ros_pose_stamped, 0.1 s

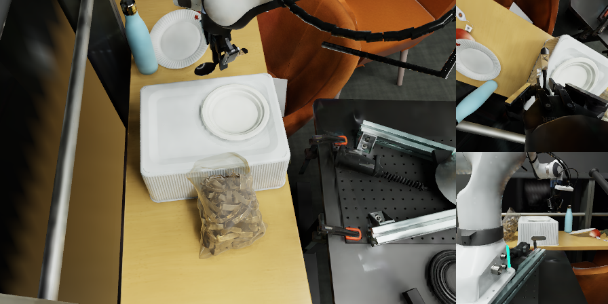R 629 -235 222, -1 3 -100, -57 82 4, 31. Camera 568 359 879, 3 -45 -89, -100 -6 -1
pose: {position: {x: 0.6292, y: -0.2350, z: 0.2222}, orientation: {x: 0.301, y: -0.953, z: -0.018, w: 0.001}}
gripper: {position: 0.0307}

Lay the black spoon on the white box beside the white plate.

pose: {position: {x: 0.6503, y: -0.2209, z: 0.2319}, orientation: {x: 0.381, y: -0.925, z: 0.000, w: 0.002}}
gripper: {position: 0.0000}
